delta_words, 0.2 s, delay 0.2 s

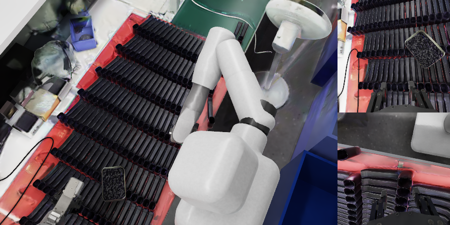R 88 1279 441, 15 96 22, -24 25 -94, 49. L -321 1122 203, 6 79 61, 87 26 -41, 42. Camera 1379, 0 91 41, 100 0 0

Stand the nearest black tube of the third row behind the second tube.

R right 3 down 1 near 4 ccw 1 open 2 L right 0 open 1
